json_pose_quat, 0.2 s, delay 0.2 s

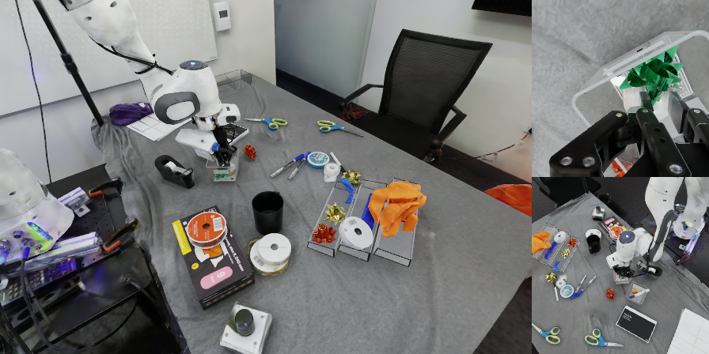R 523 -40 50, 10 3 -99, -39 92 -1, 24. Camera 258 -721 617, 40 63 -67, 82 -57 -5
{"arm": {"position": [0.523, -0.040, 0.050], "rotation": [0.051, -0.196, 0.979, 0.007], "gripper": 0.024}}

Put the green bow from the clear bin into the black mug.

{"arm": {"position": [0.524, -0.043, 0.042], "rotation": [0.051, -0.200, 0.978, 0.010]}}
